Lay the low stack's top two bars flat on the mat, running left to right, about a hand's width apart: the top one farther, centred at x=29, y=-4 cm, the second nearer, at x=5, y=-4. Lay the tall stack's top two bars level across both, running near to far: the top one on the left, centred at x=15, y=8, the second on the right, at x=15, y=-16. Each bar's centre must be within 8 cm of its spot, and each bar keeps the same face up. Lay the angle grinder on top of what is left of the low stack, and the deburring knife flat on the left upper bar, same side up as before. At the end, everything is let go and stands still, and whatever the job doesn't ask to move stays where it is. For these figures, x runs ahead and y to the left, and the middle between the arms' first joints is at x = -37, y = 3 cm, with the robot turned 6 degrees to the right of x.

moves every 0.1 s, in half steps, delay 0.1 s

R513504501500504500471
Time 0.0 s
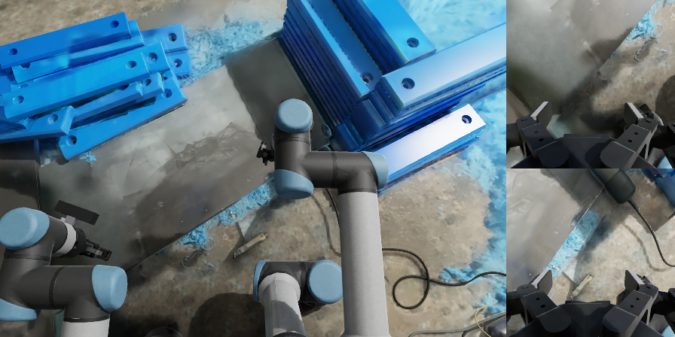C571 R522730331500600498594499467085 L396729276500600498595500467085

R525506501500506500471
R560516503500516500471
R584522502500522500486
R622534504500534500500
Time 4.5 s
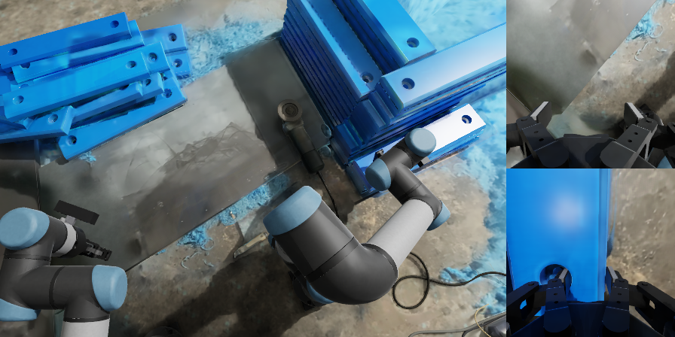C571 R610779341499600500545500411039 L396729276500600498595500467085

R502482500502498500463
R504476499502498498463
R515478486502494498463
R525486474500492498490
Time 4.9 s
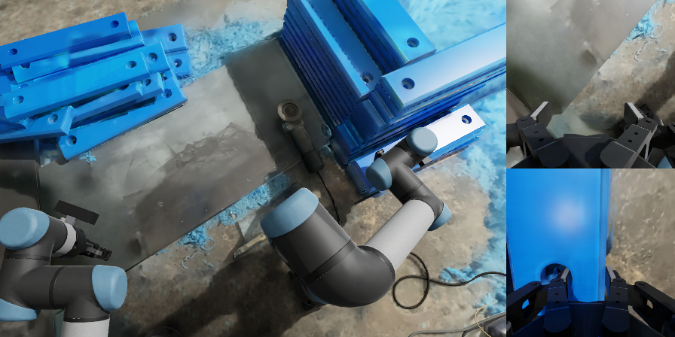C571 R610778340499600500546501411038 L396729276500600498595500467085

R537490461502486500490
R537492455502484498490
R540492450502484498490
R541492452502484498490
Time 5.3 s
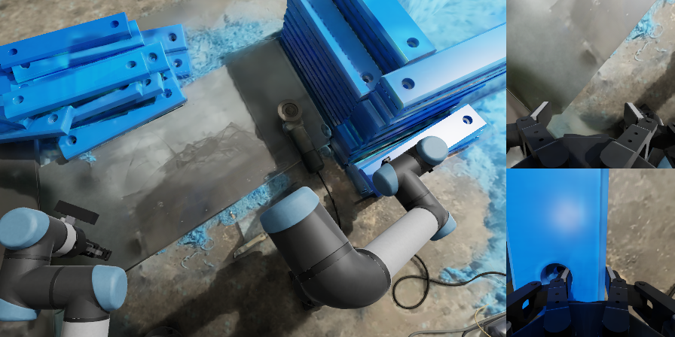C571 R616777333499600500553501415037 L396729276500600498595500467085

R538494457502486500490
R532496460500486500490
R520500477500492498490
R512506489
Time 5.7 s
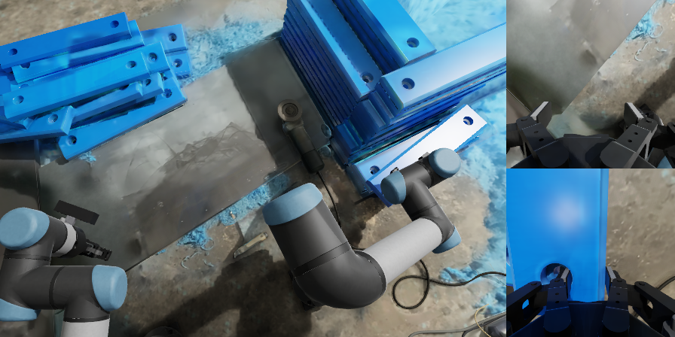C571 R621777326499600500560501420037 L396729276500600498595500467085

R504504499
hold
R502496502
R502496502
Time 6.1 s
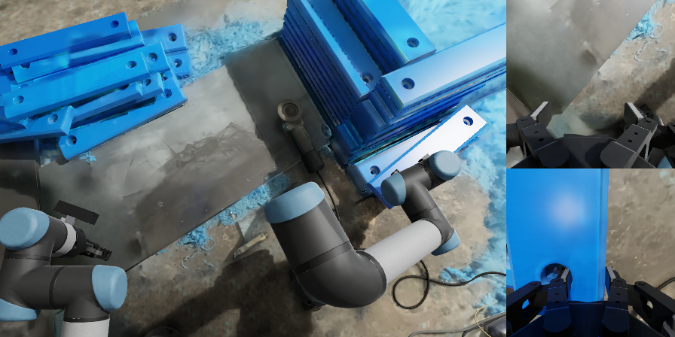C571 R622778324499600500561500421038 L396729276500600498595500467085

R502496500
R502496500
R502496502
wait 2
R502498500502500500519
R502498500502500500519
R502486500500500500519
R500474502500500500514
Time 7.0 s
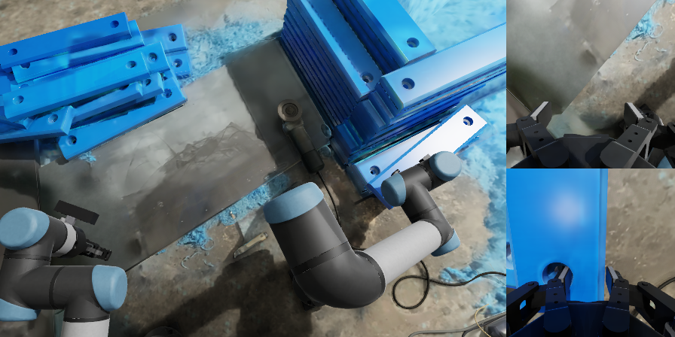C571 R623777324500600501561501421048 L396729276500600498595500467085

R502454500
R504444499505500503500
R520458500512502510500
R535480502522504518500
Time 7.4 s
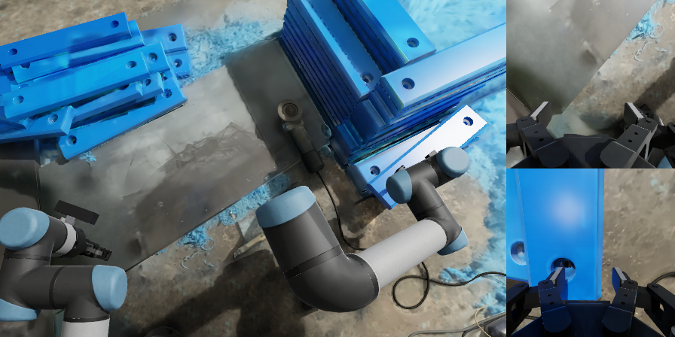C571 R624769325499600502561502421056 L396729276500600498595500467085

R562498503537506527500
R580500503547508535500
R593504506556508541500
R597506512561508544500
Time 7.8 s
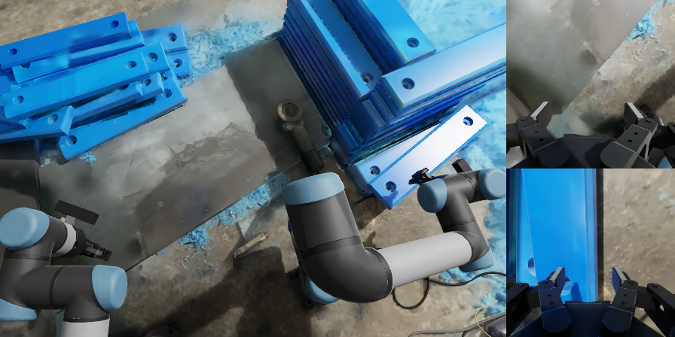C571 R636767325483595526555531423056 L396729276500600498595500467085

R590514519563508546500
R584518527563506546500
R570528538563504544500
R565534543565504543500
